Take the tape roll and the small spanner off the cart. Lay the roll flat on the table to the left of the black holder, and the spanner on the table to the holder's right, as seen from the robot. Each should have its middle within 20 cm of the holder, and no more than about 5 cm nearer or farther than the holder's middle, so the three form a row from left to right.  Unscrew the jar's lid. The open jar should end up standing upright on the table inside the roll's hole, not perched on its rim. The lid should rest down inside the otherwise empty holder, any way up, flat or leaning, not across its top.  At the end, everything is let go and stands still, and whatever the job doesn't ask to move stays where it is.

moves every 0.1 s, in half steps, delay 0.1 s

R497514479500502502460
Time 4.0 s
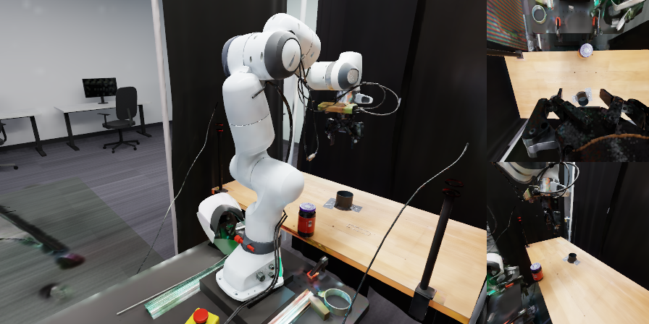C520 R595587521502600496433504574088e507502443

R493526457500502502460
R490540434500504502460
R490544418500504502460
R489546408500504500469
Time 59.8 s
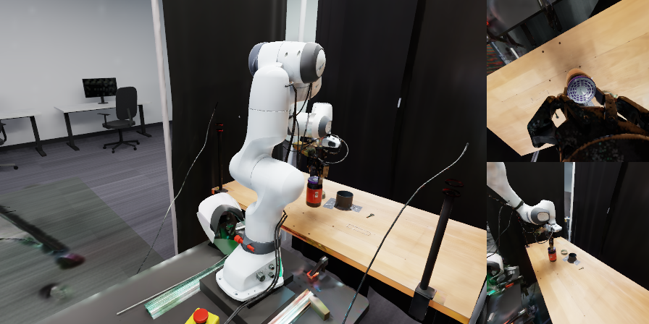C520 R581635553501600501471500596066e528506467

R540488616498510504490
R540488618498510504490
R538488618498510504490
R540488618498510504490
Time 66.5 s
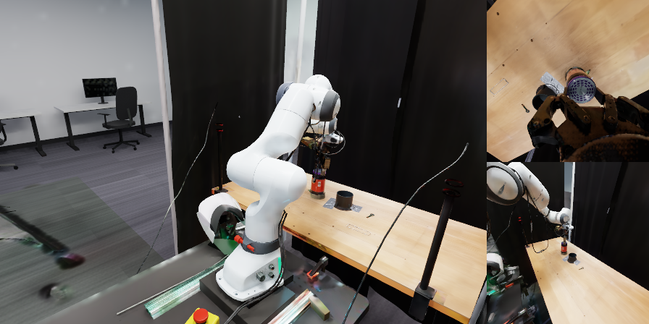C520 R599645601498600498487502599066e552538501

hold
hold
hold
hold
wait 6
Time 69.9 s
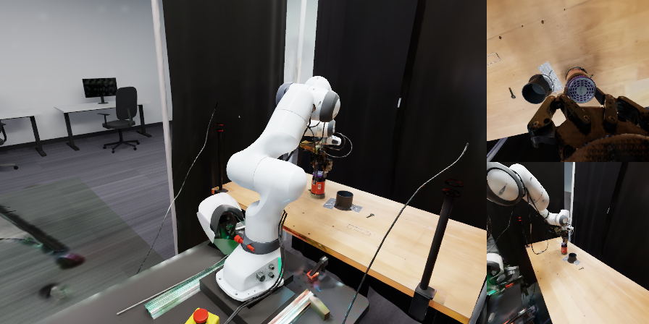C520 R599648602501600499453502588066e552538501

R500512500500448504490
R498512500498448504490
R498512500498448504490
R498512500498446504490
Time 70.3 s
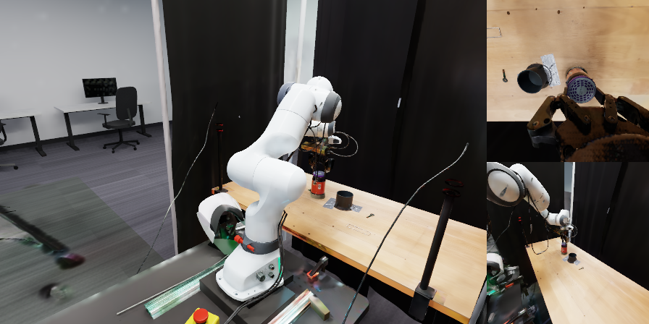C520 R599648602501600499431502572066e553538501

R496512500498446504490
R496512498498448504490
R496512498498448504490
R496512498498448504490
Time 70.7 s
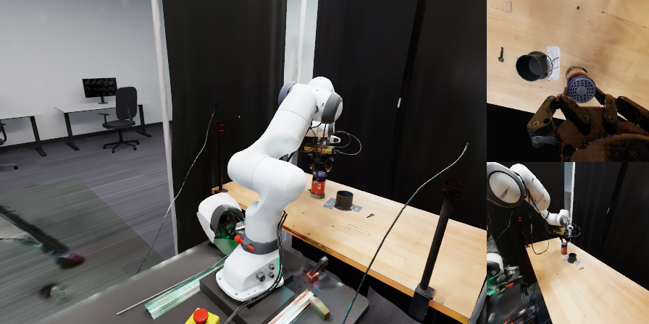C520 R599648602502600499414502551066e554539500

R496512498498448504490
R496512498498448504490
R497512496498448504490
R497512496498448504490
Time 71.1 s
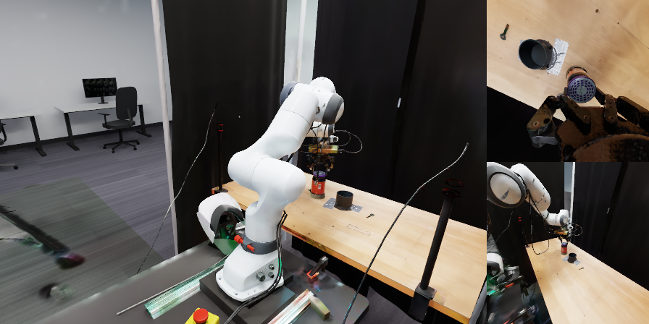C520 R599648603502600499403502526066e555539500

R497512496498448504490
R497512496498448504490
R497512496498448504490
R497512496498448504490
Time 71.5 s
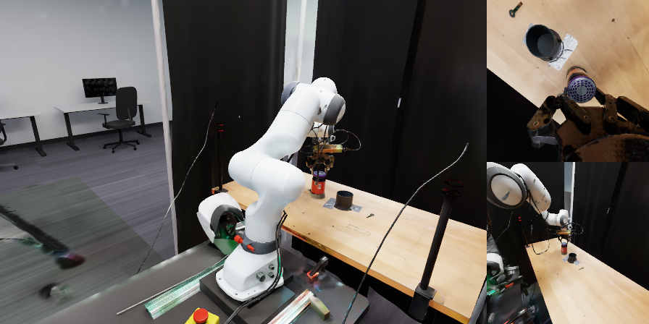C520 R598648603503600500400503498066e556539499

R497512496498448504490
R497512496498448504490
R497512496498448504490
R497512494498448504490
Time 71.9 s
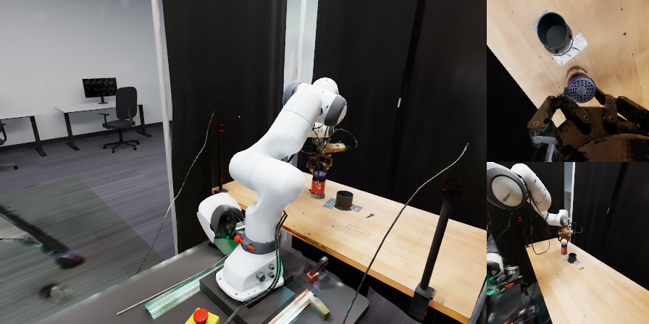C520 R598648603503600500404503471066e557539498

R497512494498448504490
R497512494498448504490
R499506496498462504490
R502502496498478502490
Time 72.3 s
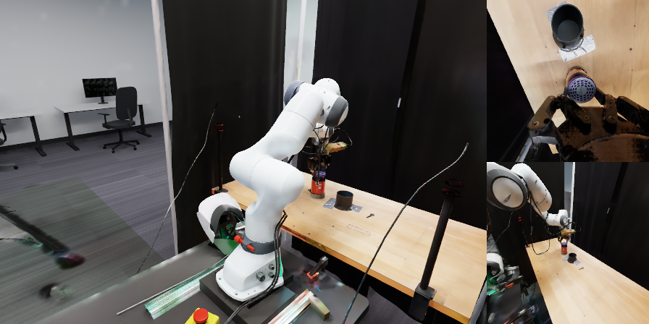C520 R597648603502600500415502447066e558539497

R503494494498490502490
R503486494
R503478494
R503470494
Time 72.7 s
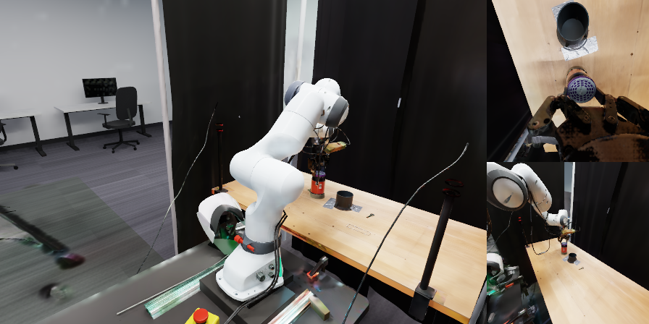C520 R597648603502600500419502442066e559539497

R505470495
R505472495
R505472495
R505474495
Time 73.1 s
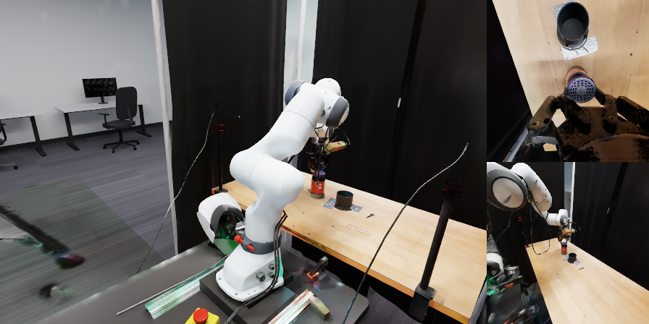C520 R597648603502600501419502441066e559539497

R505474495
R507478493
R505486495
R505494495
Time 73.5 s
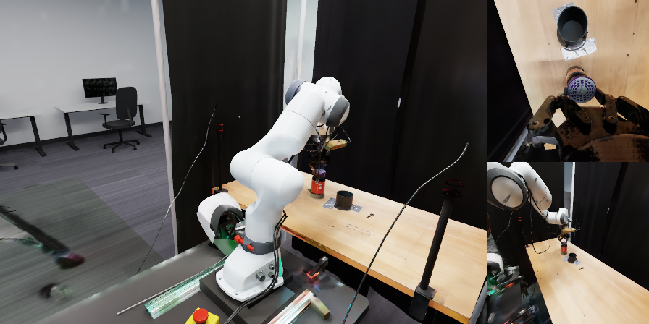C520 R597645603501600500419501442066e559538496

hold
R500504500
R500504500
R498504502
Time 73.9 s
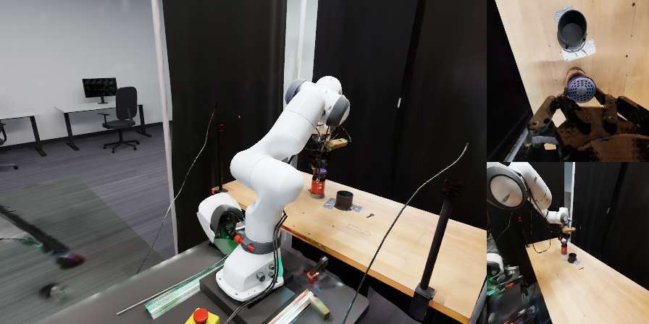C520 R598644602502600499419501442066e559538495

R498504502
R498504502
R498504502
R498504502
R498504502
R498504502
R502482496504500502490
R507460493507500505490
R523460477518502514490
R537464458532504522490
R549476444541506529490
R553486432545506530490
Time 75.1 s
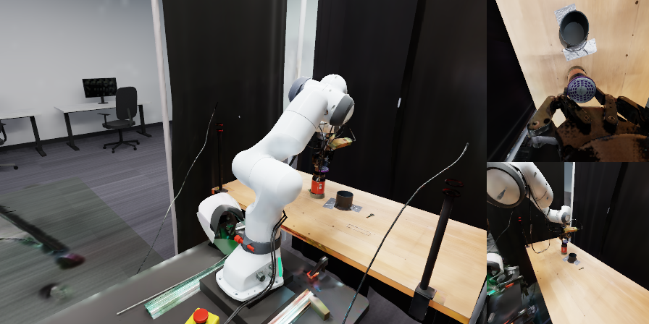C520 R601640601495600508419500442066e562536490

R549490429545508530490
R543490433545508530490
R536490438545506528490
R535492446547506528490
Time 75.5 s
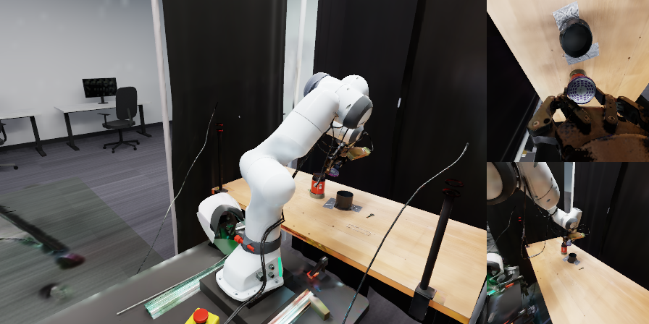C520 R611640590479593529417499444066e570534475

R531498458547506528490
R530506467549506530490
R527514479551506530490
R524518489551506530490
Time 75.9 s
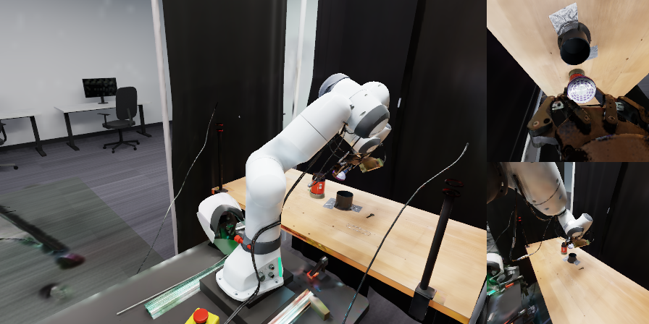C520 R616640582467582547417498444066e578537461

R521522495553506531490
R520522498553506531490
R522520501553508531490
R526518501553508531490
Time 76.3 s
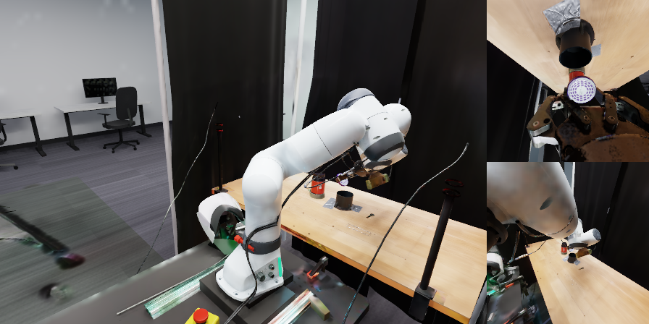C520 R618644578456563564417499444066e586549449

R526514501549506528490
R526512501545504528490
R522520505534504520490
R517524508522504515490
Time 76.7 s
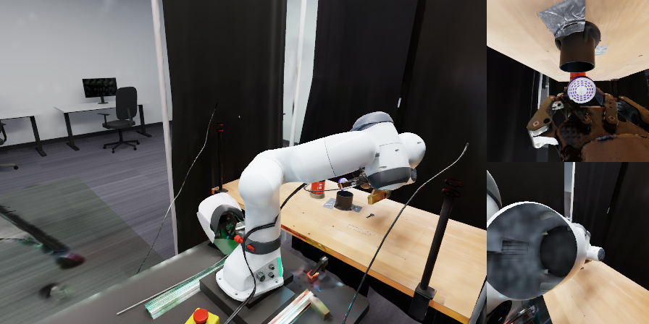C520 R620649576451543575416500445066e592564440

R513520512515504510490
R509516511509502507490
R509514509505502505490
R511514507
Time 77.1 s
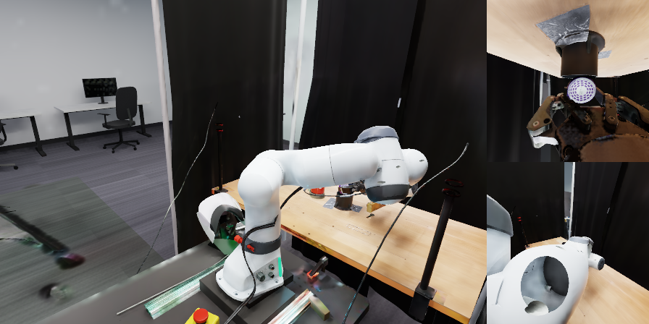C520 R621653576450536578416500446066e593573439

R509518505
R509520505
R508524503
R508526501
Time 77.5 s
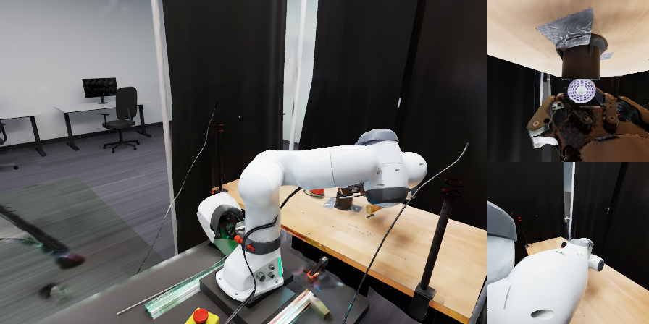C520 R621655577450535579416500446066e594575439

R508520501
R508514501
R508510501
R508508499
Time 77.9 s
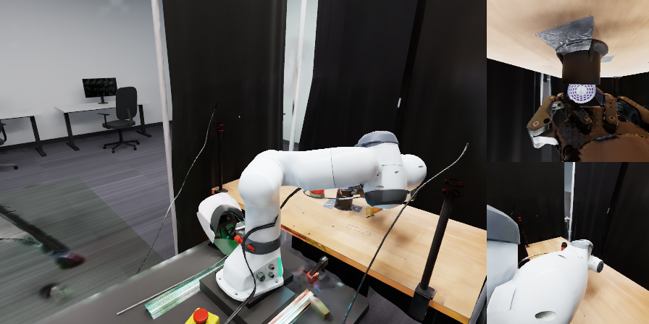C520 R621657577450534579415500447066e594576440

R506506501
R504502500
hold
hold
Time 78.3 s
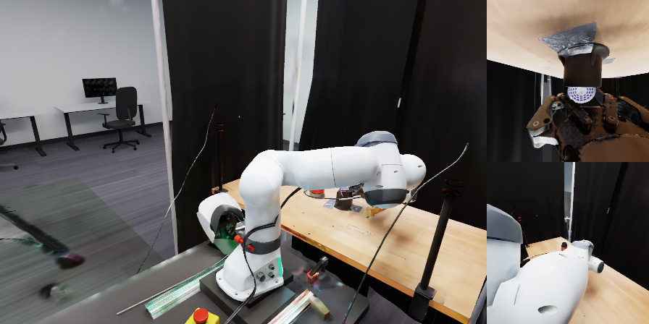C520 R622658577450534579415499447066e594576441

hold
hold
hold
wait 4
R498500498500500498522
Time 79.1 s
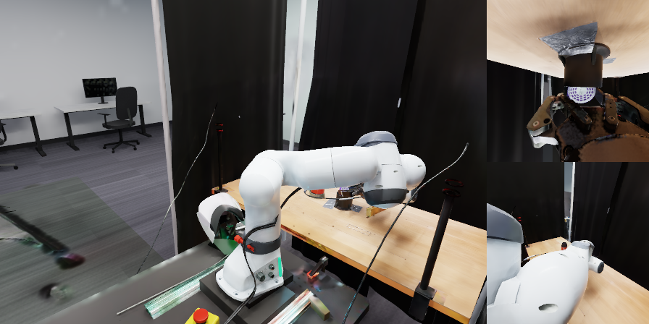C520 R622658578450534579415499447066e594576441

R498500498500500498522
R498500498500500500522
R498500498500500500515
R496500498500500500506
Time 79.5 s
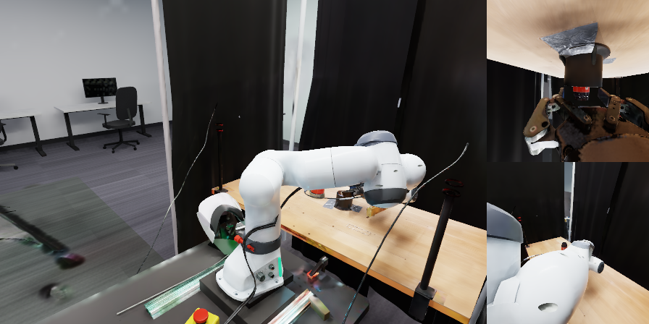C520 R622658577450534579415500447085e594576441

hold
hold
hold
hold
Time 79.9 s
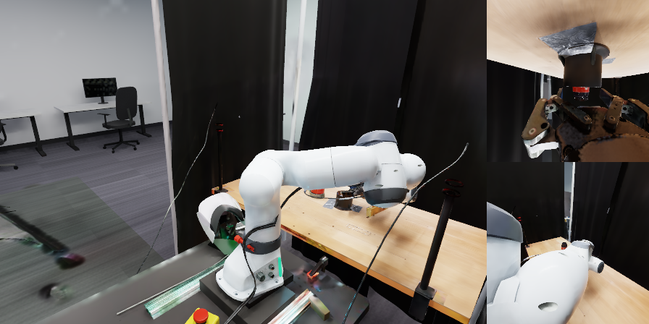C520 R622658577450534579416500446088e594576441

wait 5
R502476502
R502454502498500498500
R502440500487500492500
R502434498476500485500
R502442496464502479500
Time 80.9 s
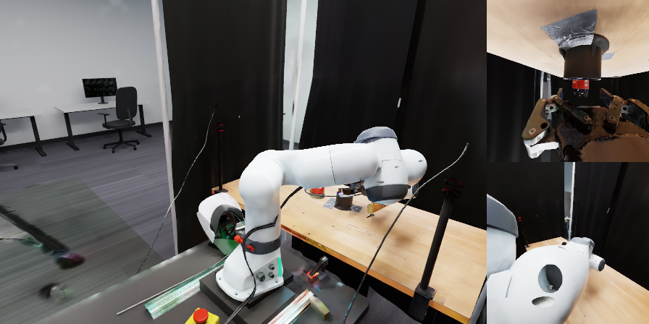C520 R622653577450536579416501446088e593571441

R502452496457502476500
R501462494451502472500
R503472492447502469500
R505478491445502469500
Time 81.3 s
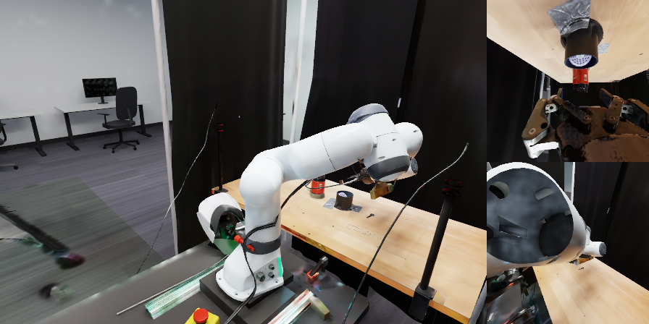C520 R622644577454553572416501446088e589555444

R507476489446502467500
R511474489448504467500
R512472487450504468500
R512472487452504468500
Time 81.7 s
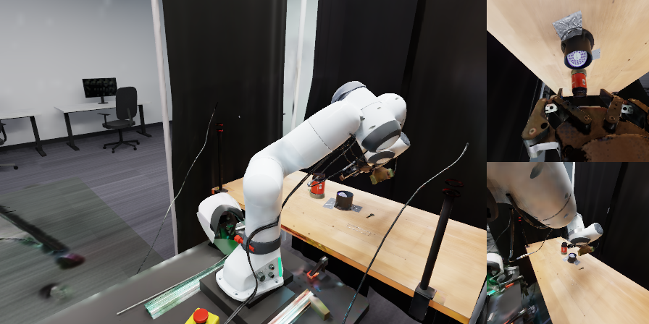C520 R623640576463574556416500445088e581540454

R508472487451502470500
R505478489459502475500
R505482491466502480500
R505492495477502489500
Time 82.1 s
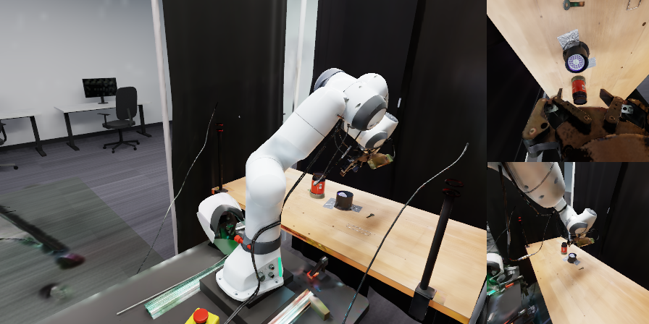C520 R623635575475588540416501446088e572530462

R507500495485502494500
R506508499490502499500
R506512501492502499500
R503512504494502499500
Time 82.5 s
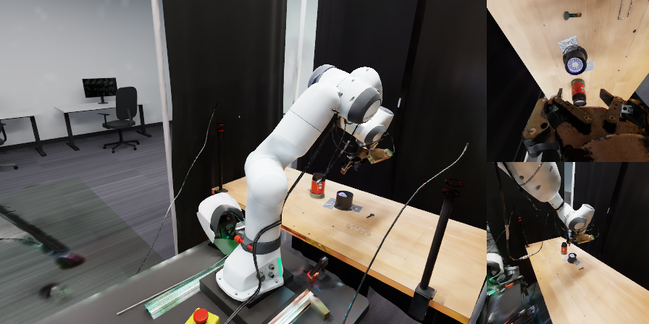C520 R624633573479591535416501446088e569527464

R501510508
R501508512
R501506512
R503504510
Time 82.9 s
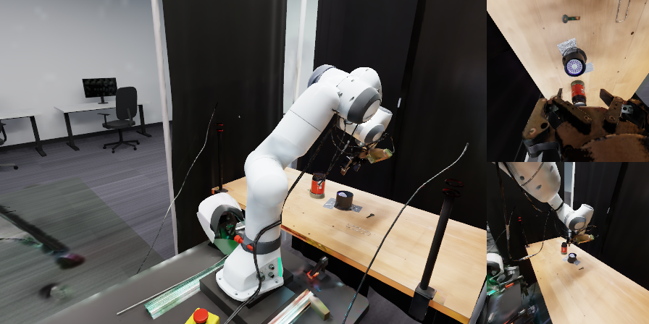C520 R624634573480592532416500446088e569527465

R505504507
R504504502
R502502502
hold
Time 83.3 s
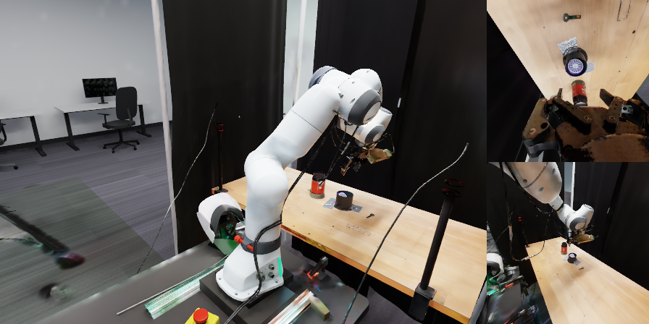C520 R624634574479592533415500447088e570528465

hold
hold
hold
hold
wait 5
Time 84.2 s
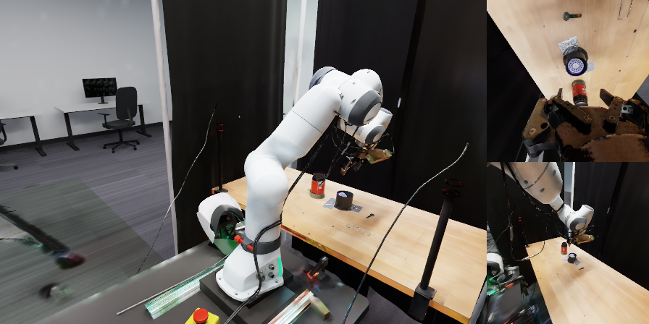C520 R624634574479592533415500447088e570529465

hold
hold
hold
hold
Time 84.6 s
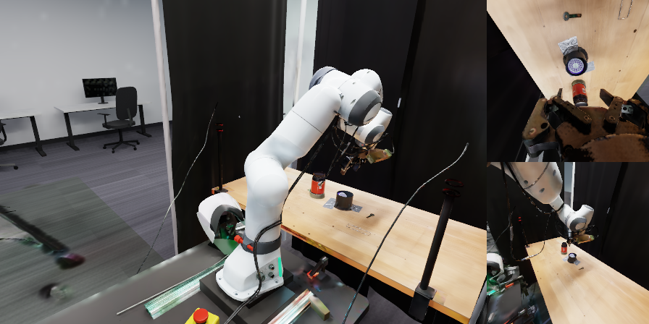C520 R624634574479592533415500447088e570529465

hold
hold
hold
hold
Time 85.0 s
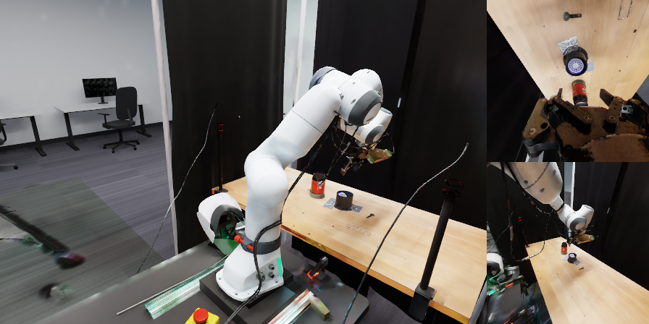C520 R624634574479592533415500447088e570529465

hold
hold
hold
hold
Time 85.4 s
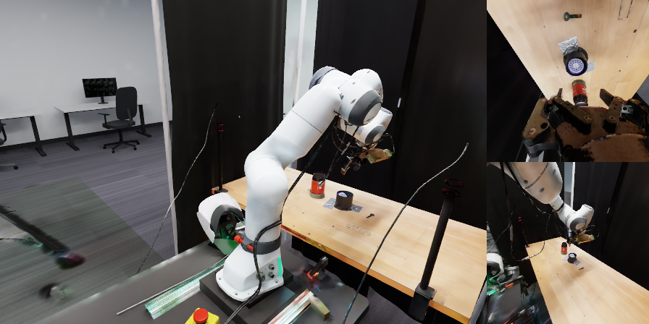C520 R624634574479592533415500447088e570528465

done
